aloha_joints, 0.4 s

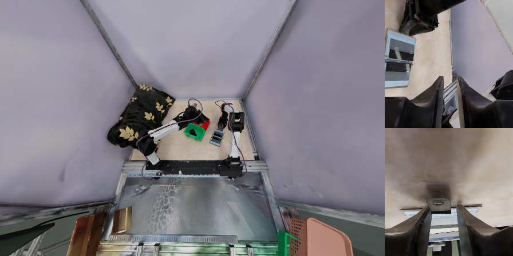R joints 1 137 106 -75 -3 24, 358 -275 12, -28 6 -96, -38 -92 5, 31. L joints -48 98 80 -8 8 -67, 308 -115 258, 50 -75 -44, -4 -52 85, 16. Camera -165 -26 972, 49 3 -87, 0 -100 -4
[-0.835, 1.706, 1.393, -0.136, 0.134, -1.168, 0.19, 0.012, 2.386, 1.856, -1.308, -0.054, 0.411, 0.37]

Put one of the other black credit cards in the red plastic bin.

[-0.835, 1.706, 1.393, -0.136, 0.134, -1.168, 0.18, 0.041, 2.157, 1.551, -0.992, 0.012, 0.472, 0.37]
